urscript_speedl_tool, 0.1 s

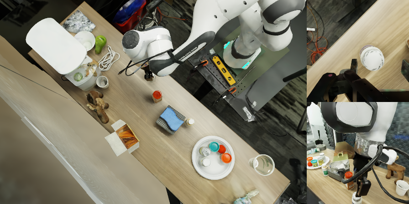R -9 1034 358, 21 98 1, 4 0 -100, 63. Camera 1165, 0 98 19, 100 0 0

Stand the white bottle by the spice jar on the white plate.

speedl(in_tool([-0.012, -0.001, 0.070, 0.00, 0.00, 0.00]), a=5)
rq_move(61)
